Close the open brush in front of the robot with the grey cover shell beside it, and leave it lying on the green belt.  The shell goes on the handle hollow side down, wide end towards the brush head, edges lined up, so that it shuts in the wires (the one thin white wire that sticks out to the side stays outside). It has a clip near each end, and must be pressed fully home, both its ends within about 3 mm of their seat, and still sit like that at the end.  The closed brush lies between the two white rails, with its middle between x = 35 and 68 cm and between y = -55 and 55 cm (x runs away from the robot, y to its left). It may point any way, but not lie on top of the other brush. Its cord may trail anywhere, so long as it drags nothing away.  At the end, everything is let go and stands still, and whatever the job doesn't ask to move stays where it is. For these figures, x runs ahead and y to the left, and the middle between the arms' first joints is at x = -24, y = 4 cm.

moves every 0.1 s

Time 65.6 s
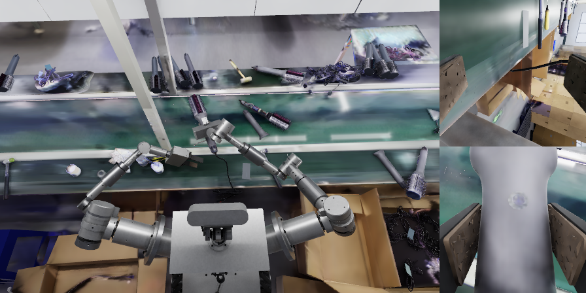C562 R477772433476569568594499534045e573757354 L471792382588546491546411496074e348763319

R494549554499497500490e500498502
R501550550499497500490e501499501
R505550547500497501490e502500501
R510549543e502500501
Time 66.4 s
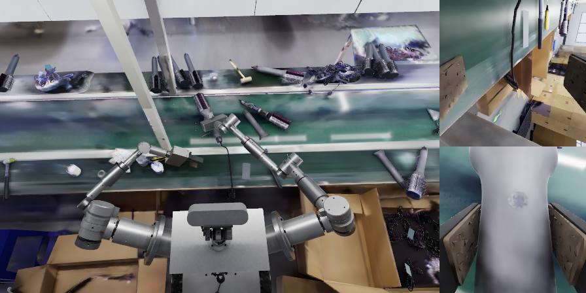C562 R482808466471568568592500539045e574756355 L471792382588546491546411496074e348763319

R508513510e501500500
R503505504e500500500
hold
hold
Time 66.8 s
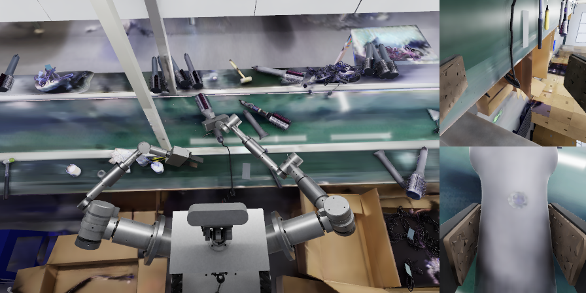C562 R484810468471568568592500539045e574756355 L471792382588546491546411496074e348763319

hold
hold
hold
hold
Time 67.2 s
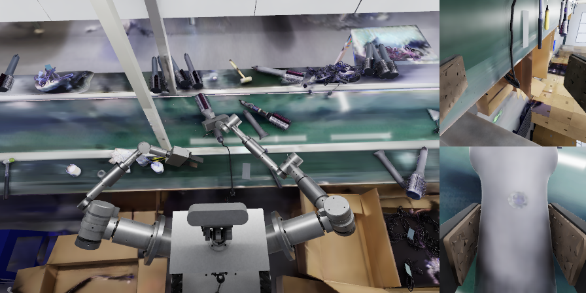C562 R484810468471568568592500539045e574756355 L471792382588546491546411496074e348763319

hold
hold
hold
hold
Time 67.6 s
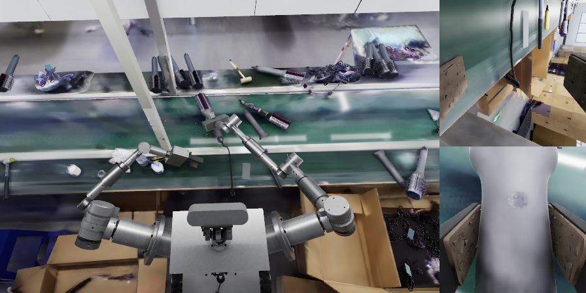C562 R484810468471568568592500539045e574756355 L471792382588546491546411496074e348763319

hold
hold
hold
hold
R500502500501501500490
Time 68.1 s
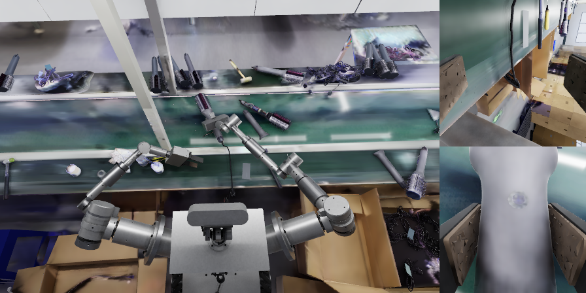C562 R484810468471567568592500539045e574756355 L471792382588546491546411496074e348763319

R500503500
R500503499
R500503500
R500504500e494504493
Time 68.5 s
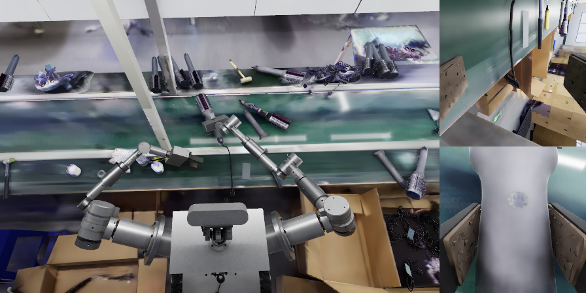C562 R484811468472567569592500539045e573756354 L471792382588546491546411496074e348763319

R500503500e494505492
R500503499
R500503499
R500503500
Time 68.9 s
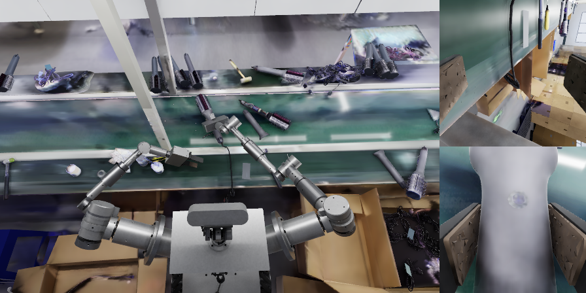C562 R484813468471567568592500539045e571758352 L471792382588546491546411496074e348763319

R500503500
R500503500
R500503500e494504493
R501504500e494504493
